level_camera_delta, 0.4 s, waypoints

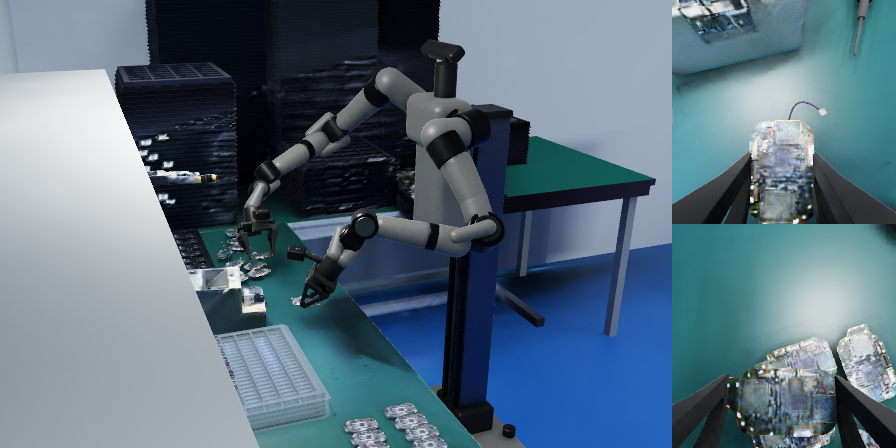R -212 766 1850, 21 82 -54, -93 0 -36, 65. L -75 767 1558, -58 82 6, 9 -1 100, 36. Camera 829, 0 34 94, 100 0 0

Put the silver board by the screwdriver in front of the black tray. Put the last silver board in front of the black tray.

R449501577501553500487 L449498605499515499488
